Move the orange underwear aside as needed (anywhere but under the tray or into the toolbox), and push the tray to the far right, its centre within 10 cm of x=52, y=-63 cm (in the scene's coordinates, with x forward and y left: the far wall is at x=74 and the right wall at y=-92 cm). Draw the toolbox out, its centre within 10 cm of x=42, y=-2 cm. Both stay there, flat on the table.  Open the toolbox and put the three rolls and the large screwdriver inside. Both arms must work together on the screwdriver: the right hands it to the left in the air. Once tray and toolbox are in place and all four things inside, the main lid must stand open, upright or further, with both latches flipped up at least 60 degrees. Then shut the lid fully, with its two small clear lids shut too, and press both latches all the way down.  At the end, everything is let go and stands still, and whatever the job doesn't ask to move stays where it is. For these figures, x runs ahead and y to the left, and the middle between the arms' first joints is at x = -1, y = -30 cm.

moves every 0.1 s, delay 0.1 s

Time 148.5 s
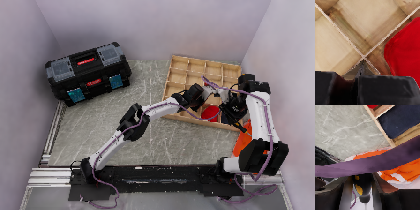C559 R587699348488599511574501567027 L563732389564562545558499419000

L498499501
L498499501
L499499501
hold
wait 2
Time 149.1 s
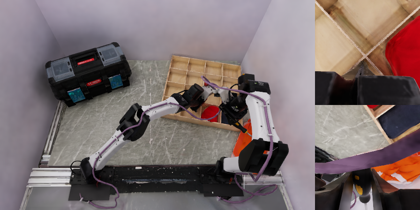C559 R587699348488599511574501567027 L563732389563563545559500419000

L500498501
L501498501
L498490498
L495482496
L488470492
L485453488
L489438485502501495500
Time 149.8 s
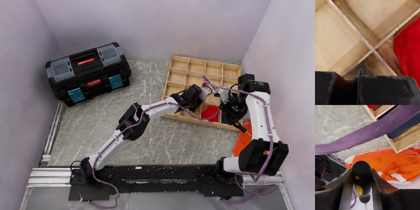C559 R587699348488599511574501567027 L558735390559566546561501421000

L486433483504499493514
L484434481506498492508
L491445480505499491506
L493454483507497490504
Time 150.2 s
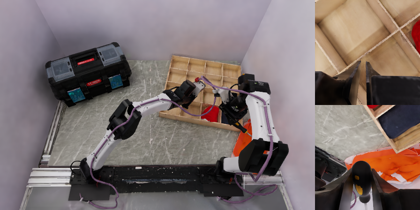C559 R587699348488599511574501567027 L545725391552566554568506427008

L492467482507496489506
L492479477505497491506
R493503500 L490478480506495490508
R487506500 L490472485508493488508
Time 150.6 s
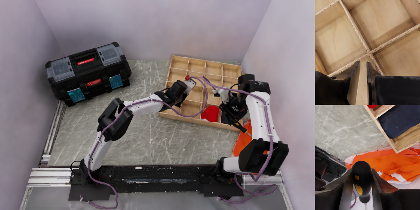C559 R587699348488599511574501567027 L533723393544562565576512436013

R484507499 L493469486508494487506
R472513499 L494468487508494486509
R465516500 L495469488509494486508
R457519502 L492473487508494487506
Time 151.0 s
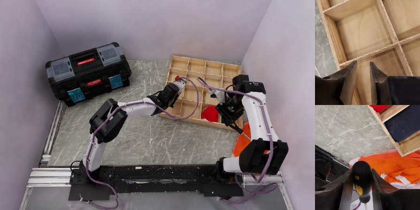C559 R582702347488599508574503567027 L521722395535555576585516450024

R469513503504502500490 L503476485506498488500
R470512505505503500490 L504476487506499488508
R468513505505504500490 L502477488507498488508
R459517504504502500490 L495479487507496489506
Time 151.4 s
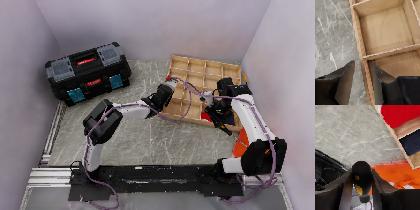C559 R572706346489599508573503568027 L511721397526549583591517462032

R466514504503501500490 L503479487506499489500
R468515505503503500490 L503478489506499489509
R466518506503504500490 L501479489507498489509
R458522504502502500490 L494482489507496489506
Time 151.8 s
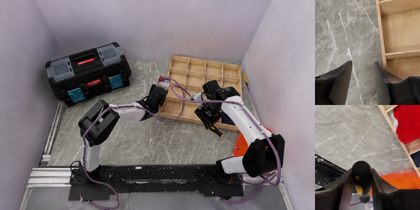C559 R562710347489599510573502568027 L502720398516544589595518474040

R467518503 L502482489506499490500
R467518505502503501490 L501482491507499489508
R466519505503504501490 L499482492508498489508
R460522503503502500490 L494484492508497490506
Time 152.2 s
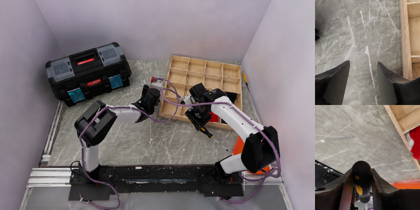C559 R551715347489599509573502568027 L492720399505538592597519487048

R460526502 L489483494509494490509
R465527503502502501490 L487482496511493489509
R472525505503503501490 L491483496510495489506
R478526505503502501490 L489483497511495490509
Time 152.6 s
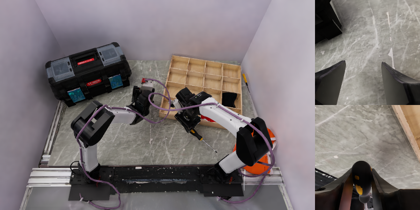C559 R540722347490599509573502568027 L479720400491531595598518504059

R482527504503501501490 L489483499511495490508
R486526503503500501490 L492484498511496490506
R490528503503500501490 L491484500511495490508
R493529503503500501490 L490485501512495491508
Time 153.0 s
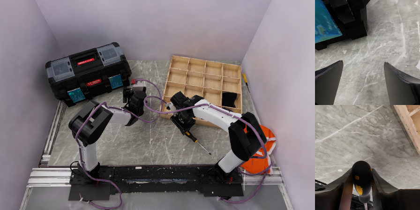C559 R537729347490599509575502567027 L466720402476524594596516521067

R494527503503499501490 L493487501511496491506
R494522503503499501490 L490491502510496492509
R494518504503499502490 L488494503510496493509
R494513503503499502490 L493498503508498494506
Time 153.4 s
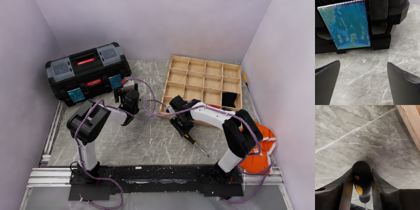C559 R536736347490599509575502566027 L454716404461515591592509538079

R495510502503498501490 L498502503507500495500
R496507501 L506504502505503496500
R497505500502499500529 L516504502503507497500
R497505499502499500529 L523503501502509497500
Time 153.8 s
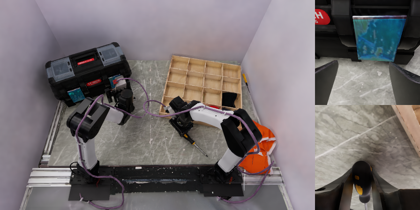C559 R535738348489599510575501566028 L443715405449509585586503551082

R498505499501499500527 L529503501500512498500
R498504499 L531505501499513498500
R499502500 L532506501499513499500
L532506501499513499500
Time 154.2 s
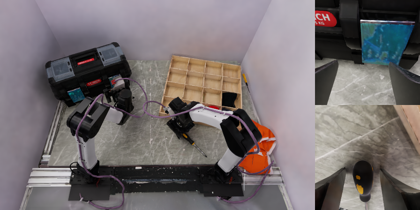C559 R535739348489599511575501566055 L442715405447508584585501553082

L529506501499513499500
R499494500 L525505501498511499500
R499488500 L518503502499509499500
R500473500 L510501503499505499500
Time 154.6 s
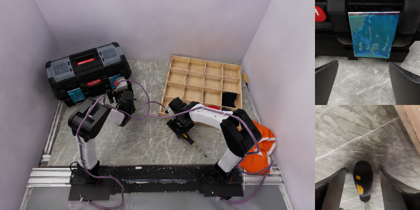C559 R535739348489599511575500567055 L447716404453509588588501547082

R501458500501500501500 L505501502
R500453502 L502501501
R503445504506502505500
R509445501507504505500
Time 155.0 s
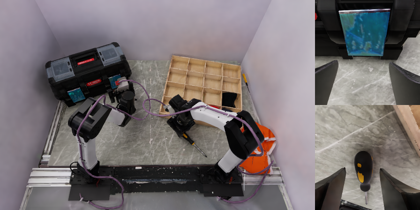C559 R535732348489599512575500567055 L449716405456510589590501544082

R514450499506505505500
R515452501506506505500
R515458503506507505500 L500497501
R514464502505506505500 L500497501
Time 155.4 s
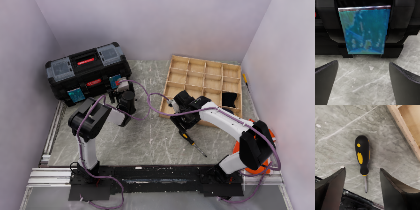C559 R537720347484597519576500565055 L449717405456511589590502544082

R512468502505505505500 L500496501
R509470503505505505500 L500496501
R507473503505504504500 L500496502
R505475503504504504500 L500496502
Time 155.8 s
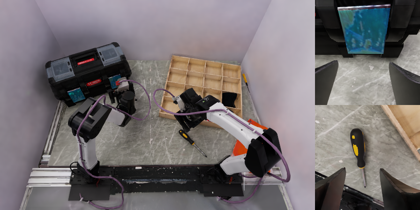C559 R540714347482596523579500561055 L449717404456511589590502544082

R505476503504503504500 L500496501
R506475504504504504500 L500497501
R506475504505504504500
R504476504505503504500
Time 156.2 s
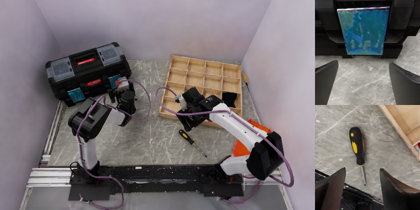C559 R542711347481595525580500560055 L449717405456510589590502544082

R503479503504502504500
R503482503503502503500
R502483504502502503500
R502483504502502503500
